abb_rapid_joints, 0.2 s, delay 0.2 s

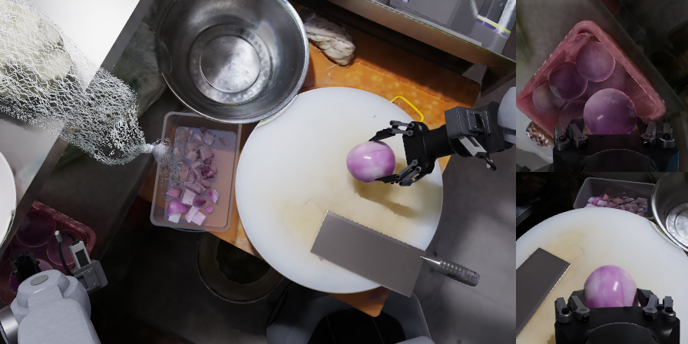R joints -115 -44 72 110 81 -20 -34, 434 -48 146, 10 59 -80, 99 -17 0, 73. L joints 92 66 5 -104 -53 6 13, 395 630 134, 20 48 -86, -96 -8 -27, 73. Camera 337 207 1012, 15 -4 -99, -27 -96 0
T_ROB_R: MoveAbsJ [-115.1,-44.0,72.2,109.5,81.1,-20.5,-33.7], vmax, fine, tool0;
T_ROB_R: g_MoveTo 73.0;
T_ROB_L: MoveAbsJ [91.7,66.1,4.8,-104.4,-52.9,6.0,12.7], vmax, fine, tool0;
T_ROB_L: g_MoveTo 73.1;

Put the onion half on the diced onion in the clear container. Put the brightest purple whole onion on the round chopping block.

T_ROB_R: MoveAbsJ [-114.9,-43.8,72.2,109.8,81.2,-20.5,-33.6], vmax, fine, tool0;
T_ROB_R: g_MoveTo 32.7;
T_ROB_L: MoveAbsJ [91.5,66.2,4.9,-104.4,-53.0,6.0,12.7], vmax, fine, tool0;
T_ROB_L: g_MoveTo 33.0;
